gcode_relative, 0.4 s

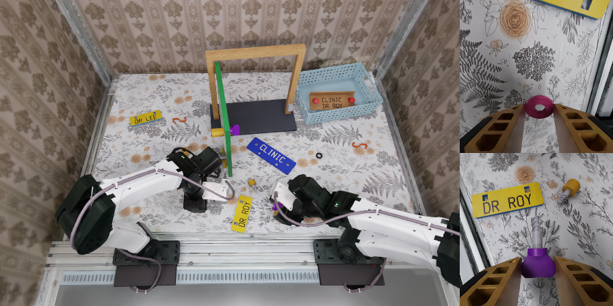R 126 -106 54, 26 53 -81, 90 -44 0, 33. L 146 142 63, 0 -7 -100, -100 -1 0, 31. Camera -181 22 950, 49 3 -87, 0 -100 -3

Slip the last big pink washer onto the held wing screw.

T1 G91 G1 X0.1 Y42.2 Z47.3 A11.4 B-1.9 C4.8 S0.0
T2 G91 G1 X0.5 Y13.4 Z69.4 A-15.1 B2.0 C-1.9 S0.0
